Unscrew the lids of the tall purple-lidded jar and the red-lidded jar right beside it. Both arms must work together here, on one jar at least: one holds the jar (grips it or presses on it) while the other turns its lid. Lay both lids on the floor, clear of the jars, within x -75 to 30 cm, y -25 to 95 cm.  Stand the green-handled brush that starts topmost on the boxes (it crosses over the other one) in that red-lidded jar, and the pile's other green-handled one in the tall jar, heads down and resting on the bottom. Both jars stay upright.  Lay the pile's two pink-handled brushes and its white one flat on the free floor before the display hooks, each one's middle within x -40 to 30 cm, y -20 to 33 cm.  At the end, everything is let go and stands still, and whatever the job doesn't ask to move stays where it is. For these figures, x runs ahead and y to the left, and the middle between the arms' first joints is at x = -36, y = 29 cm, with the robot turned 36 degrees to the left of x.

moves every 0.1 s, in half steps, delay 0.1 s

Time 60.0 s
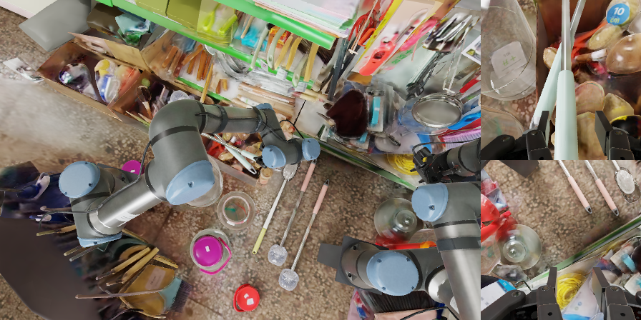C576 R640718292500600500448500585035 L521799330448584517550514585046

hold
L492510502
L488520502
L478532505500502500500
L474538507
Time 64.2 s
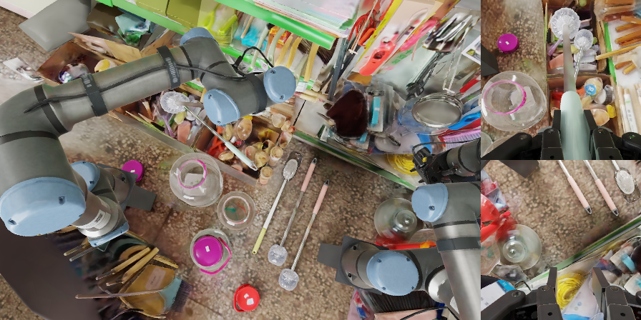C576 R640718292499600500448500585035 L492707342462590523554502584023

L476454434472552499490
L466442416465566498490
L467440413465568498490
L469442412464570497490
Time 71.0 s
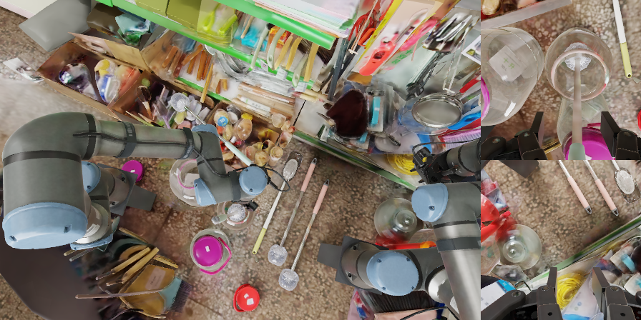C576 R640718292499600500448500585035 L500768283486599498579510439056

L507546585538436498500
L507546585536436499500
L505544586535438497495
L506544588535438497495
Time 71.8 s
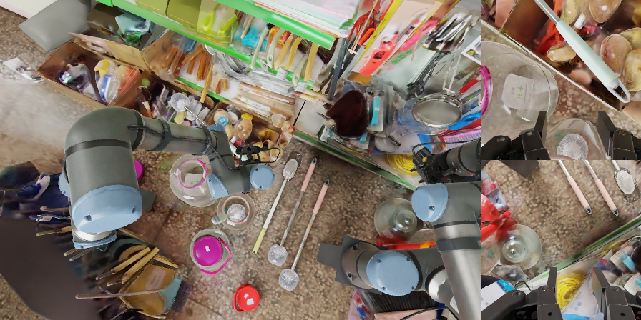C576 R640718292499600500448500585035 L503784314476592531596517524050

L504546584535436497500
L504546584536438499500
L495552580531446499500
L491556575527452499500
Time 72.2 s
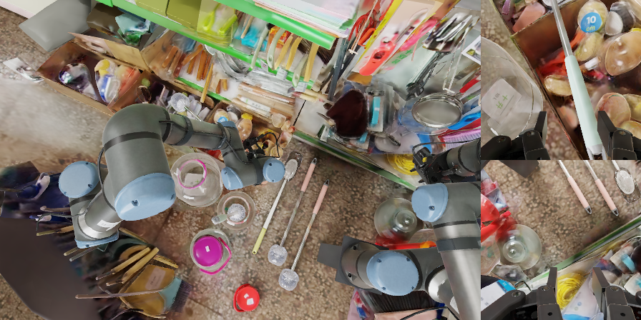C576 R640718292499600500448500585035 L504793329464585539579505561050

L479564561515470499500
L474566548509484500500
L475552529
L480536518
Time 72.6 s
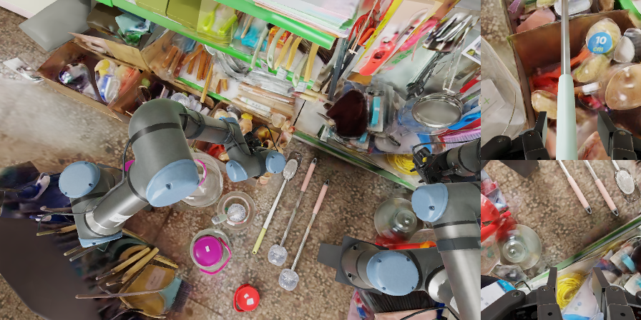C576 R640718292499600500448500585035 L500804339459582540569500572050

L490516507
L495508503
hold
hold
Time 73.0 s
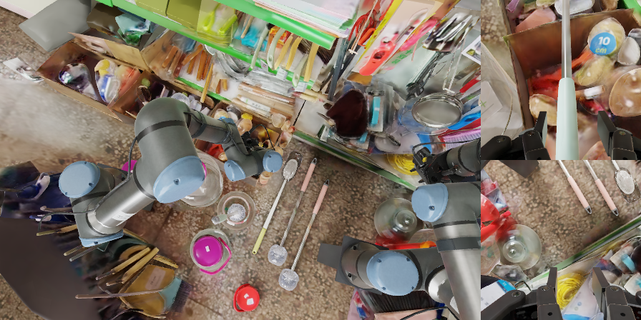C576 R640718292499600500448500585035 L498806339459582540569500572050

hold
L494508506
L490516510
L482528517
L478534519
L475538520500502500500
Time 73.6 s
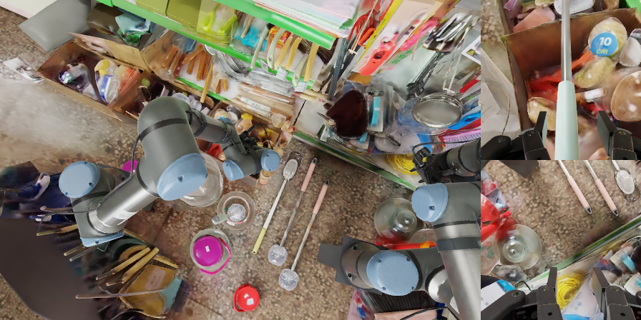C576 R640718292499600500448500585035 L496810342459582540570500572050

L474536519
L475536518
L476536519
L481528515
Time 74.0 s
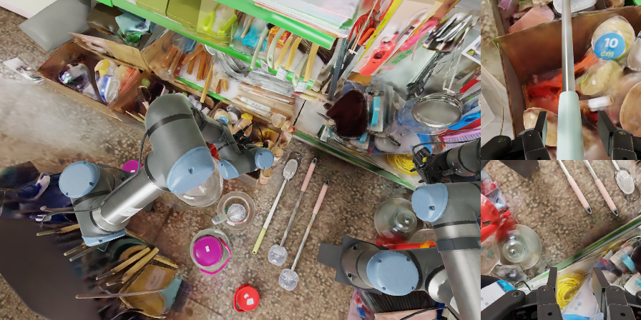C576 R640718292499600500448500585035 L492817345459582540570500571050

L483520511500502500500
L491510505500502500460
L496506502500502500460
L500500500500500500460
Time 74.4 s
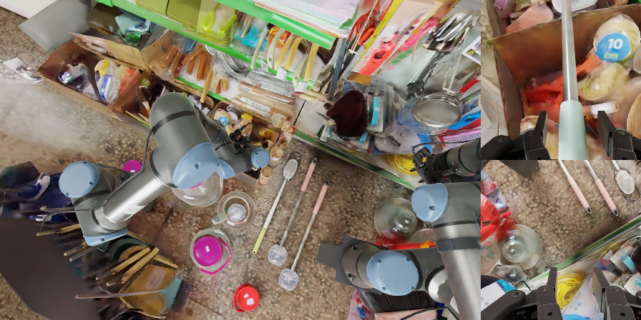C576 R640718292499600500448500585035 L490820347460582541571500571032

L500500500500500500468
L500500500500500500477
L500500500500500500477
L497482504500500500477
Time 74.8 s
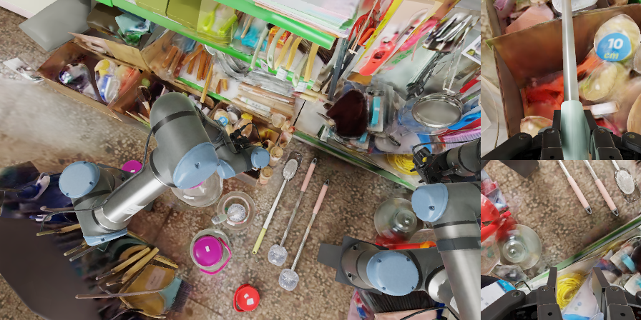C576 R640718292499600500448500585035 L490820347460582541571500571023

L494466506
L487424514
L483394518
L476370527
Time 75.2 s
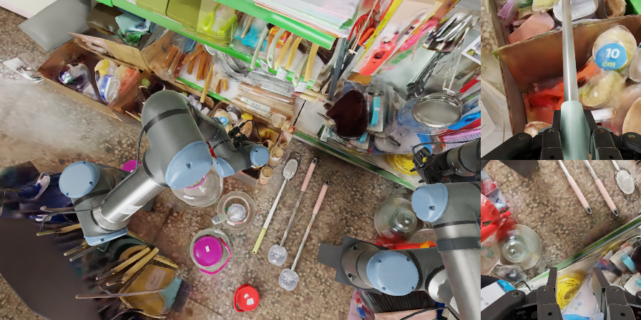C576 R640718292499600500448500585035 L488808349460582540571500571023

L470370529
L464372538
L461372541
L464370538499500498490
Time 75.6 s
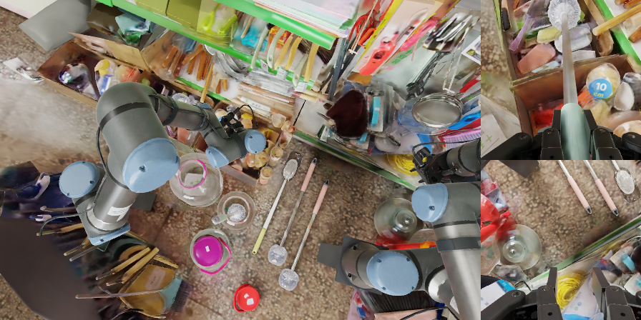C576 R640718292499600500448500585035 L482785355460582540571500571023

L470368529
L481366519495500496490
L486364512495500496490
L491360509494500494490
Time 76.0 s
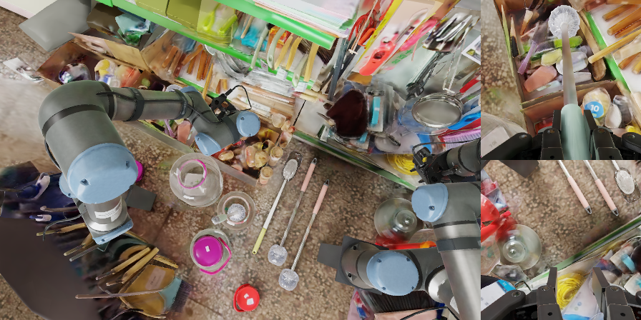C576 R640718292499600500448500585035 L477761359461584538571501571023

L491360509497500495490
L492360511494500494490
L492360511494500494490
L491364509494500494490
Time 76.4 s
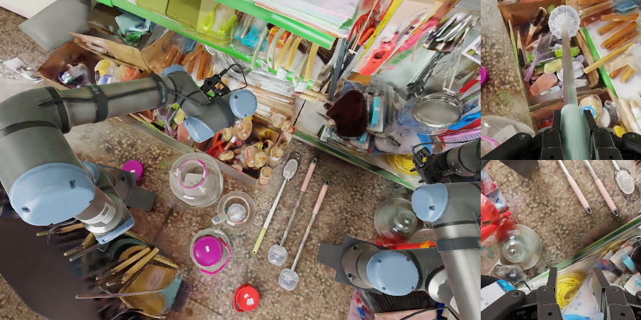C576 R640718292499600500448500585035 L476735361464586536571501571023

L491370509497500495490
L492402506
L496432505
L498470501
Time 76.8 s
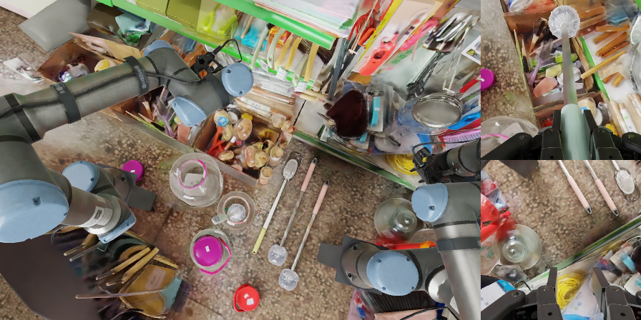C576 R640718292499600500448500585035 L474716362465587535571500571023

L501486502
hold
hold
L489488492492508498490
L477478483487514498490
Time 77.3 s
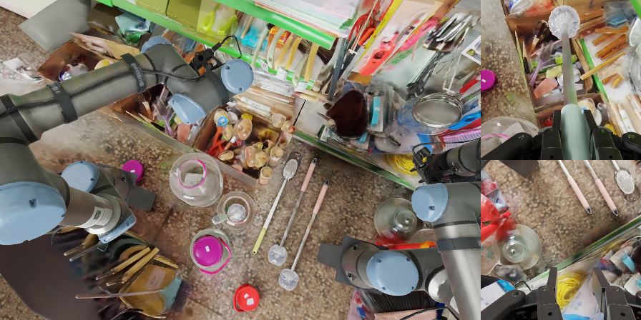C576 R640718292499600500448500585035 L474714362466588534572500570023

L449454459473534496490
L430438445466548496490
L414422433456560494490
L411422432457560496490
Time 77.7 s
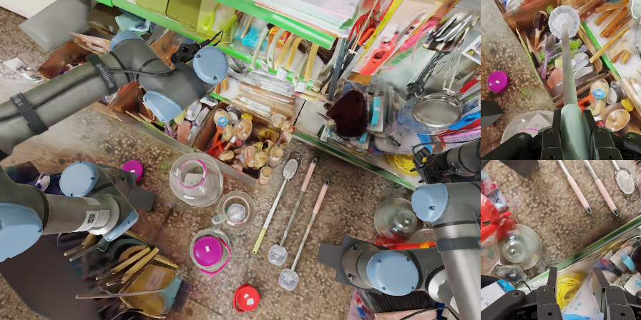C576 R640718292499600500448500585035 L463704354476594523588510547023

L414424433454562495490
L420424436454562495490
L431430444454562495490
L438434447454562495490
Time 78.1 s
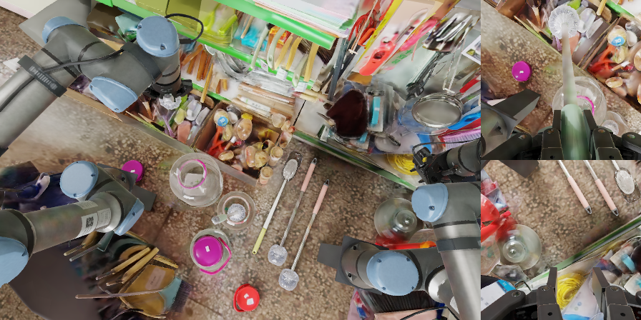C576 R640718292499600500448500585035 L447690342484599502599516505023

L451444456456562494490
L460450460453562493490
L472460469459556495490
L477466474461550496490
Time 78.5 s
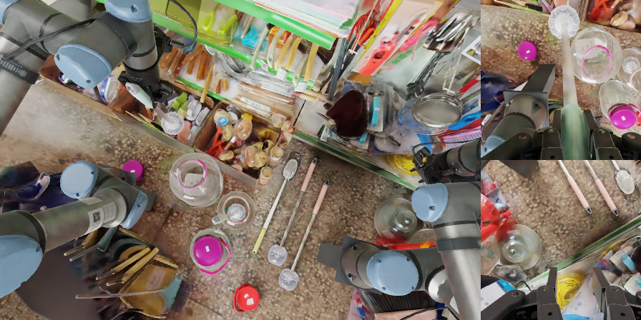C576 R640718292499600500448500585035 L439681334484596479593508463023

L486476483476536497490
L490484490483524498490
L495494496493510499490
hold
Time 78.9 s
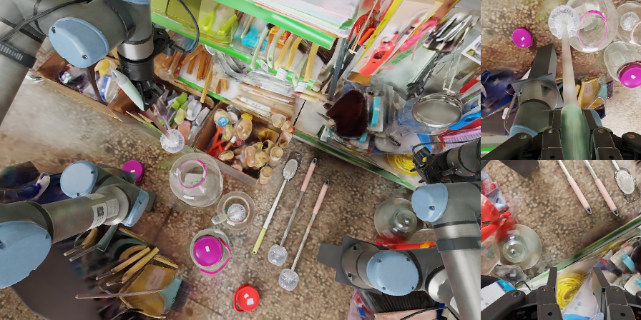C576 R640718292499600500448500585035 L437677332480593470584501446023

hold
hold
L509500484
L520502466
L543504432
